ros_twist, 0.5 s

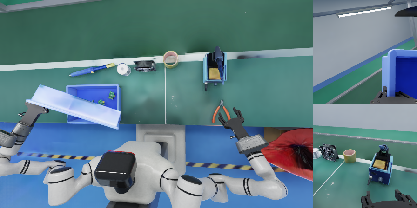R 230 -427 181, 75 29 -60, 36 -93 0, 62. L 319 381 369, 86 -45 -22, -50 -81 -30, 5. Camera 294 -203 933, -2 16 -99, -1 -99 -16

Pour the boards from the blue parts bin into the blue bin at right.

right_twist: {linear: {x: 0.000, y: 0.000, z: 0.000}, angular: {x: 0.00, y: 0.00, z: 0.00}}
right_gripper: {position: 0.062}
left_twist: {linear: {x: 0.053, y: -0.078, z: -0.073}, angular: {x: -0.08, y: 0.53, z: 0.00}}
left_gripper: {position: 0.000}
